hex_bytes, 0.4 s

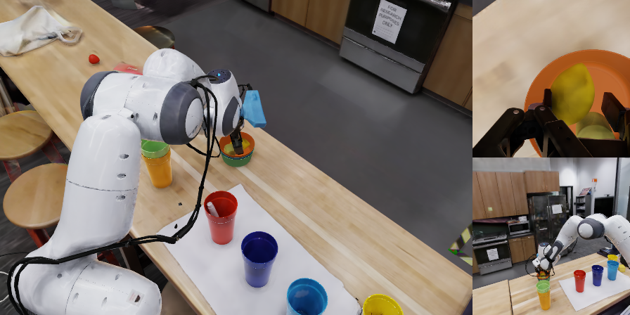R 9 926 945, 17 96 21, 16 18 -97, 57. Camera 972, 0 72 69, 100 0 0

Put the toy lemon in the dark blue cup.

80180680B809803800D01
